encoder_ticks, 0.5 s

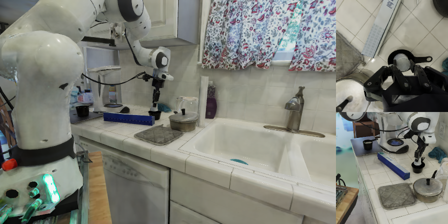R joints 38 39 7 -86 6 120 58, 504 -473 97, 7 16 -98, 97 -26 2, 41. Camera -483 -111 306, 88 -41 -24, -42 -91 2
2485,2488,2125,1064,2111,3418,2710,41

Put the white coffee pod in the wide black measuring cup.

2491,2526,2120,1120,2105,3383,2721,1
